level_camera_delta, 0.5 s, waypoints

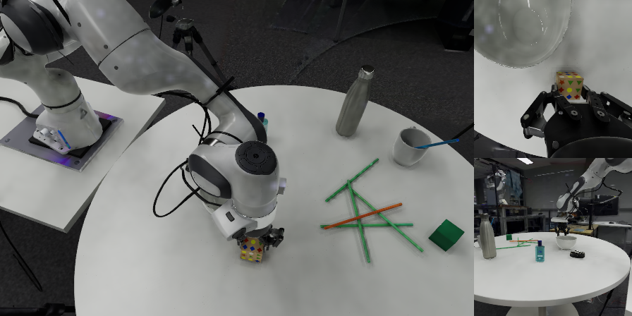R 38 753 353, 2 100 1, 98 -1 -20, 54. Camera 800, 0 76 65, 100 0 0

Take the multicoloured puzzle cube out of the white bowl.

R505506497498500502523
